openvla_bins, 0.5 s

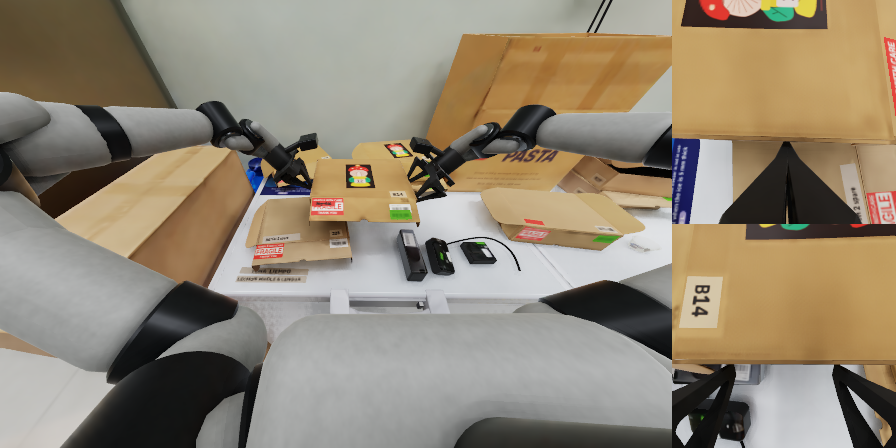R 217 -99 537, -61 55 57, 3 -71 70, 89. L -77 -109 538, 62 54 57, 0 72 -69, 0. Base. Camera 488, 0 -70 -72

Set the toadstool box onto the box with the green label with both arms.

141 132 137 126 138 131 255 114 129 138 127 118 124 0 128 121 128
